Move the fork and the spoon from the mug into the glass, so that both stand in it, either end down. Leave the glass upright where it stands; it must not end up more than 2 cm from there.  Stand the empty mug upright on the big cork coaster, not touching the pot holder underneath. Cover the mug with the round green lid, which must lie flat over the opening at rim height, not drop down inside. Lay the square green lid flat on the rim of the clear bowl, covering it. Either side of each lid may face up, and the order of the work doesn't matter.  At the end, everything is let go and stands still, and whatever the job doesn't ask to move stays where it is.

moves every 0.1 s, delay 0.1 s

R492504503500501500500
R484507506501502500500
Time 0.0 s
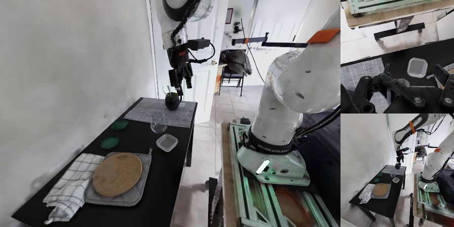C533 R513558372520597486450498414083e598452326

R467516512503508500460
R453522517504514500460
R437531521505521500460
R426537523506525500464
R420542526506528500473
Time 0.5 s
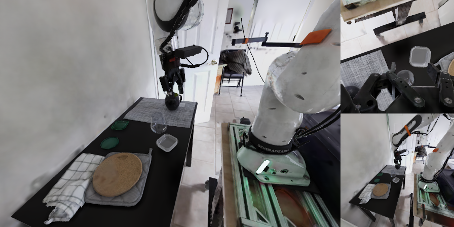C533 R502564377516598490439502421059e587450330

R417545527505530500482
R416546528505531501490
R416546528505531501500
R416546528505531502500
R416546527504531502500
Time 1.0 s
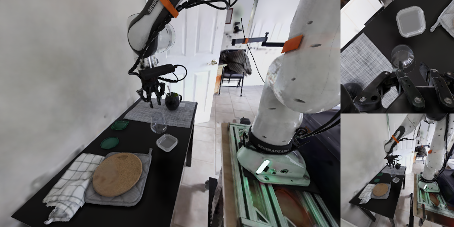C533 R476580386511599494415506448036e560453342

R416547527504532503500
R415547528504532503500
R415547528503532503500
R416548529503532504500
R421545529503530504500
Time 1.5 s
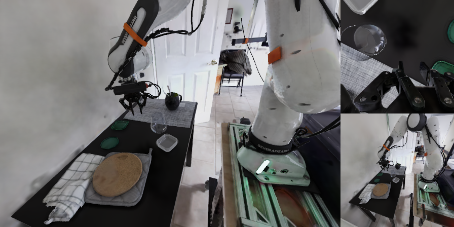C533 R446597396505600497401504487035e534467352

R427542528503528504500
R440534523502522503500
R451527519502516502500
R466516513501510502500
R479508508500506501500
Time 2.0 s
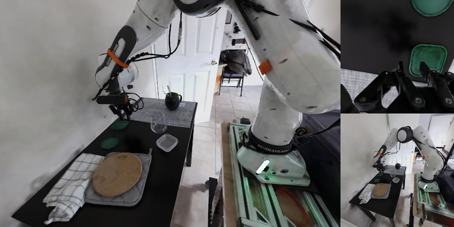C533 R428609403501600500401501511035e520482357

R488502505500504501500
R493498503500503500500
R495497502
R496498500
R498500499
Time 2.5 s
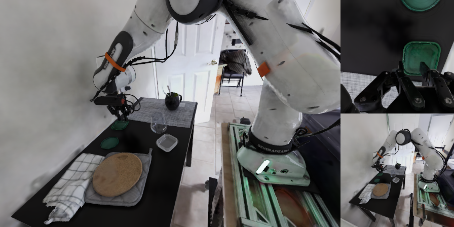C533 R424610404500600501401500514035e517485357

hold
hold
hold
hold
hold
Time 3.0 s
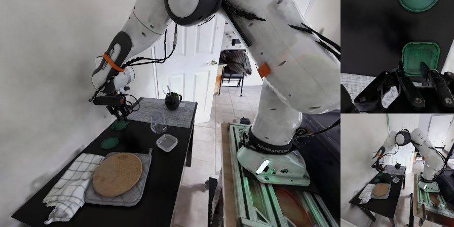C533 R424611404500600500401500515035e516486357

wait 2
R503506500
R505512501
R506519501
R506523502
R504524502
R501523502
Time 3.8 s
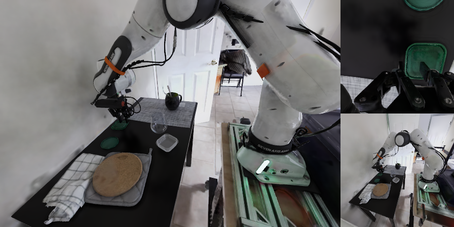C533 R426615404502600500401502516035e515488357

R500518502
R499514502
R498510502
R497508502
R497507502
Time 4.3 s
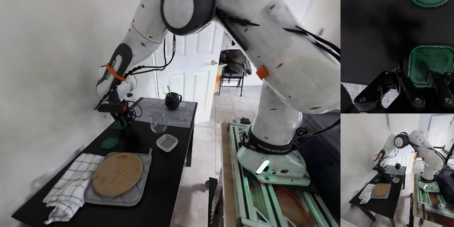C533 R426621404503600500401503516035e514491358

R497507502
R497507502
R497507502
R498507502
R500507501
R501507500
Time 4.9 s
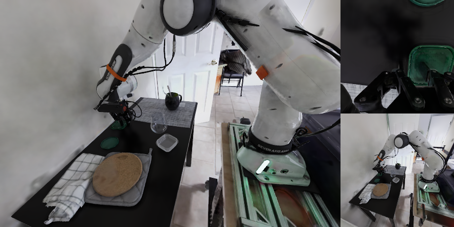C533 R425621405501600501401501516035e514491358

R502506500
R502506499
R502506499
R502506499
R502506499
R502506499
R502506499
R502506499499499500464
R502506499499499500464
R503506499499499500467
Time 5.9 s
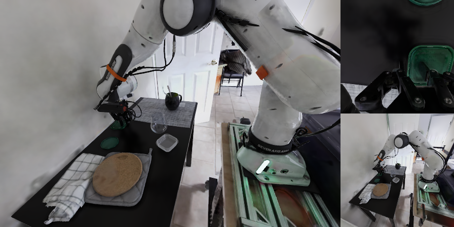C533 R425621405500600501401500516029e514491358

R506507498498499499476
R506508497498499499485
R506507497498499499486
R506507497499499499486
R506507497499499499486
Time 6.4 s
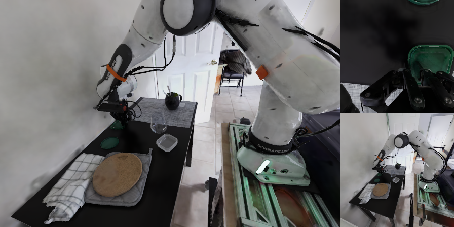C533 R424620405499600501401499516014e514490358

R506507497
R506507497
R506507497
R506507497
R506507497
R506507497
R506507497
R506507497
R506507497
R506507497
R506507497
R506498497
R506488497
R510476494
R514464491499498499490
R527450482499491498490
R541438472499484498490
R558429460499475498490
R571425451499469497490
R581426445500464497490
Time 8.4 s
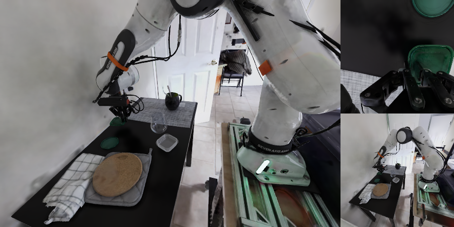C533 R429609401498600500400498500014e521480355

R588429443501461497490
R592438442501459498490
R595446442501457498490
R592465446502459499490
R588480451502460499490
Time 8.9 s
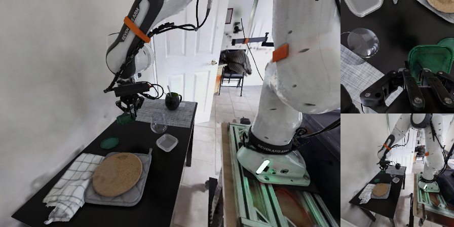C533 R452590382500600498411499454014e543460346

R574503461503467500490
R561521470503473501490
R544528480503481501490
R532528487503488501490
R519516493503492501490
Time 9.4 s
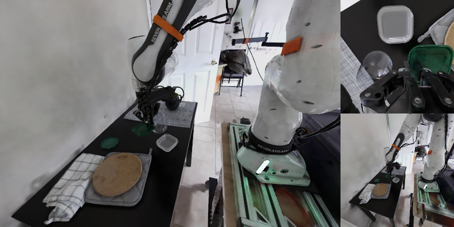C533 R472595369501600497431499427014e556453341

R511506497503495500490
R506498499503496500490
R504495500503497500490
R504494500502497500490
R504494499502497500490
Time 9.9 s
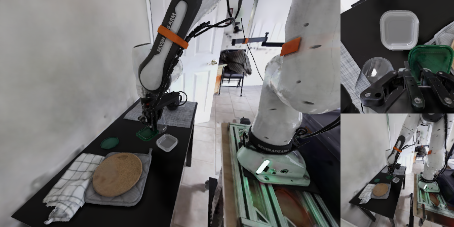C533 R475600368501600498434499425014e555454341

R504494499
R504494499
R504494499
R504495500
R503497500
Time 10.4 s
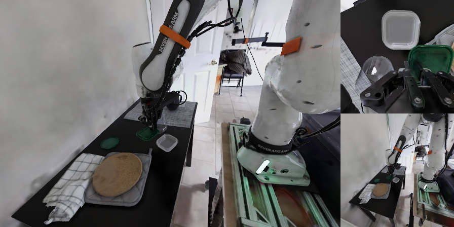C533 R476599368501600500436500423014e556453340

R502498500
hold
hold
hold
hold
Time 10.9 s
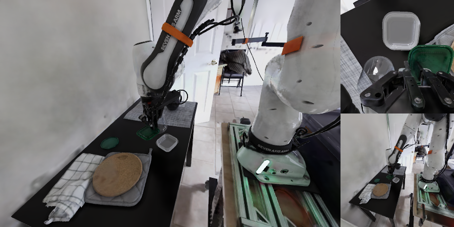C533 R476598368500600500436500423014e557453340

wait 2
R510504500
R520507501500501500490
R533510501
R541510502
R545510503
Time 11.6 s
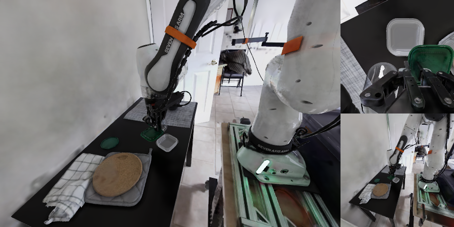C533 R482600368502600499435501424014e558453340

R546509504501500502490
R537509504
R527510504501499503490
R515512503501498503490
R507515504501498503490
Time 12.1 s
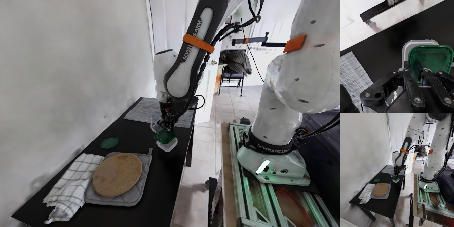C533 R496605368503600500433502426014e563452339

R502514505500498503490
R499515506500498502490
R498516506
R497516506
R497513506
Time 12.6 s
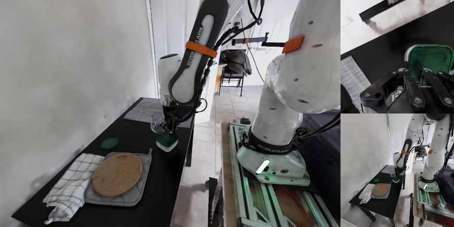C533 R498609367502600500433501425014e561452340

R496510506
R496506507
R495505507
R495504507
R495504507
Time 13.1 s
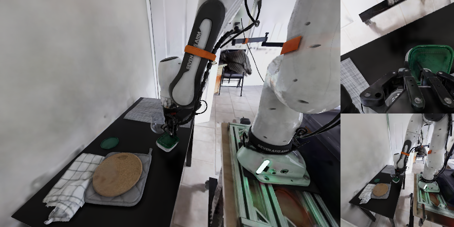C533 R498611367502600500434501425014e559453341

R496504506
R496503503
R496502501
R496501499
R497500498
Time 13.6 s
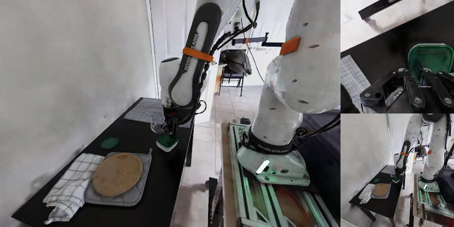C533 R498612369500600500434500425014e557453342

R499499498
hold
hold
hold
hold
R501499500500500500514
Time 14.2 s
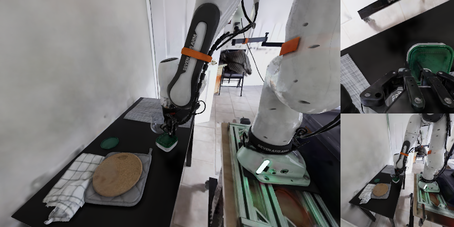C533 R497612369500600500434500425014e557453342

R501499500500500500513
R501499500500500500513
R501499499500500500506
R501490500
R501482500
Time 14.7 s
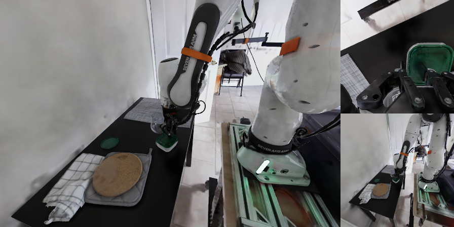C533 R497612369500600500434500425027e558453342

R501464505
R501448510
R500435527500502500500
R500428541501503500500
R502432558501506500519
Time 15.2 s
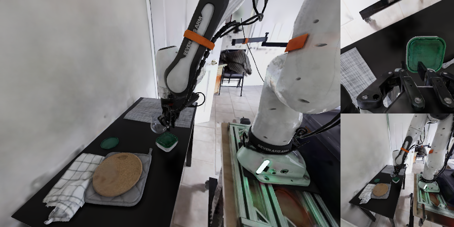C533 R495600372500600499433499426026e567451339

R503438568501507500519
R504449576502508499516
R503457580502508498508
R502465583502508497500
R500471585501509496500
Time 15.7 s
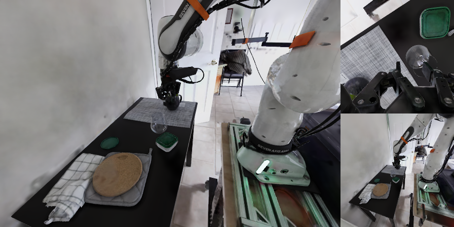C533 R495579396496600499425497434045e577450338

R498478588501509495500
R497483590501510495500
R495488592500510495500
R494492592500510495500
R493497592499511496500
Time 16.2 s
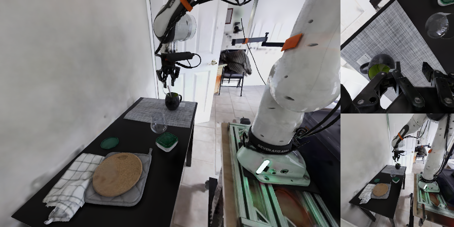C533 R495568426497600501417498444045e569451345

R492501592499511497500
R492508585498510497500
R492513579498509497500
R493518562498507497500
R494521549498504497500
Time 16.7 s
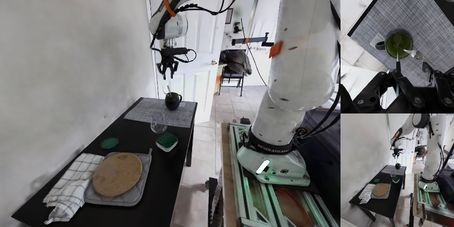C533 R493568457498600501410499457045e555459360

R495516531498502497500
R497510518
R498505510
R500501506
R502501504
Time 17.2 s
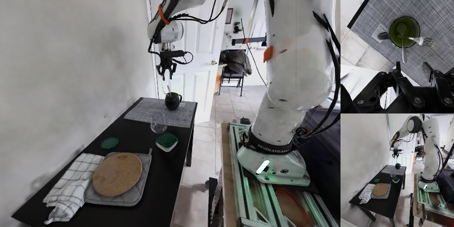C533 R491572464500600501409500458045e549464366

R502501504
R502502504
R501503503
R500503502
R499502500
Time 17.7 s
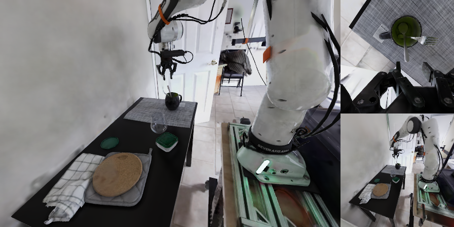C533 R492572465501600500409501459045e548465367

R498500499
R499499498
R499498499
hold
hold
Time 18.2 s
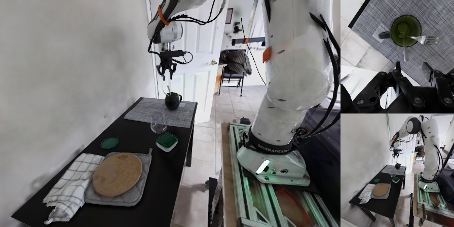C533 R492572465501600499409500458045e548465368

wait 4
R502507499500497501500
R504515499500494501500
R505528499501494500500
R505540500501495500500
R503543501502497500500
R501541501
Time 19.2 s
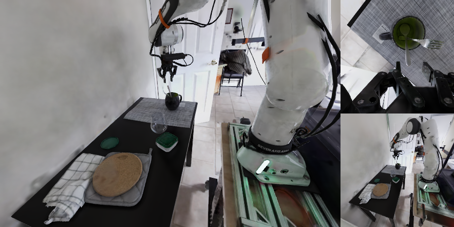C533 R493578465501600498411500454045e547466369

R500534502
R500527502
R500517502
R500510502
R500506502
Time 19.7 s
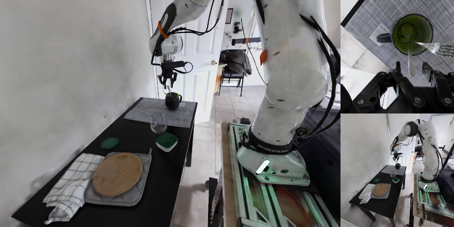C533 R493588465502600498412501453045e544469372

R500504502
R500504501
R500504501
R501504500
R501503499
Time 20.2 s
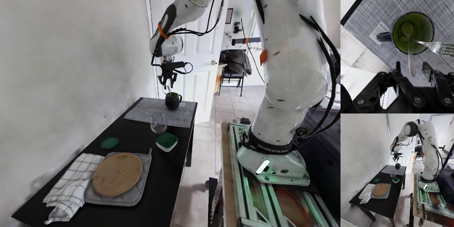C533 R493589465501600500412501453045e544470372

R501501499
hold
hold
hold
hold
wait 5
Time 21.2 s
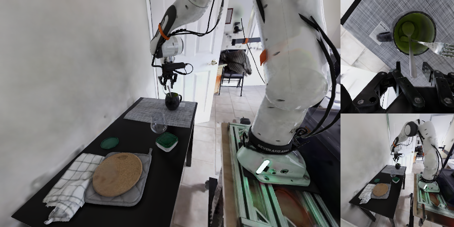C533 R493590465501600500412501453045e544470372

R500500499499500500460
R501500499499500500460
R501500499499500500460
R501500499499500500466
R501500499499500500475
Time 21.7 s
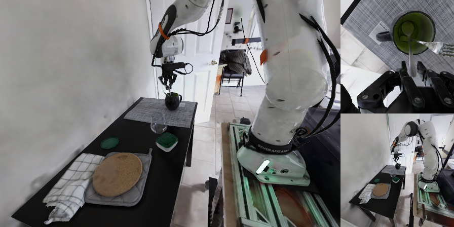C533 R493589465500600500412500452020e544469372

R501500499499500500483
R501500499500500500486
R501500499500500500486
R501500499500500500486
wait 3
R501492499
R501484499
R501470500
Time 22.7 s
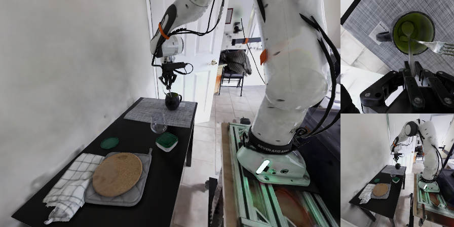C533 R493589465500600500412500452014e545469371

R500459502
R500445504
R501436506
R502436508
R502440508502500497490
